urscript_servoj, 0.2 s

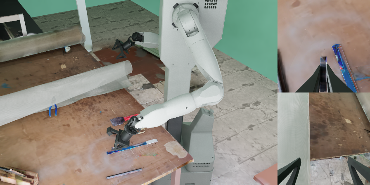R joints 25 -10 0 130 30 -46 26, 446 -243 208, 80 1 -60, 31 -86 40, 89. L joints -28 47 20 -89 33 42 21, 421 637 79, 53 -1 -85, -2 -100 -1, 11. Torso joints -135. Base. Camera 335 1878 1297, -3 -82 -56, -100 3 0
servoj([0.4389, -0.1807, -0.0057, 2.2627, 0.5273, -0.8067, 0.4507]) # right
rq_move(2) # right
servoj([-0.4955, 0.8116, 0.3469, -1.5614, 0.5800, 0.7275, 0.3599]) # left
rq_move(225) # left
set_torso([-0.135])
set_base([0.000, 0.000, 0.0000])

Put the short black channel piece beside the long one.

servoj([-0.5044, 0.8045, 0.3855, -1.4997, 0.6248, 0.7150, 0.3456]) # left
rq_move(255) # left
